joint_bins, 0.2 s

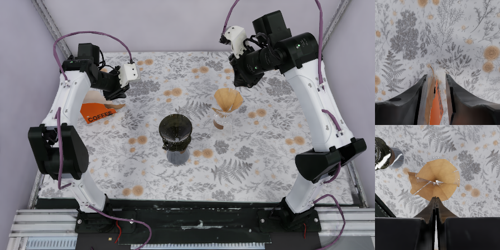R joints 21 101 127 -80 -19 -23, 338 -121 328, 39 51 -77, 79 -62 -2, 0. L joints 1 102 94 -59 34 75, 411 252 185, 34 -55 -76, -94 -24 -24, 24. Camera -160 11 953, 49 2 -87, 0 -100 -2

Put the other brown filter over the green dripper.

128 128 128 128 128 128 1 137 132 126 124 121 156 85
